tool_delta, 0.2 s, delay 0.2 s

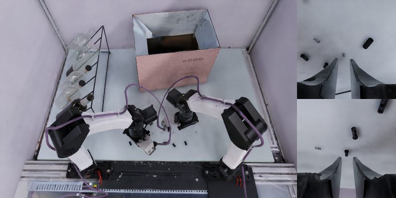R 189 923 415, 10 99 3, -35 0 94, 20. L -102 923 354, 0 100 1, -69 0 -72, 19. Camera 954, -2 86 51, 100 3 0

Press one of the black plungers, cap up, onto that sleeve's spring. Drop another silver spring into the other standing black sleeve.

R501499508499500500501 L501498509500500496501
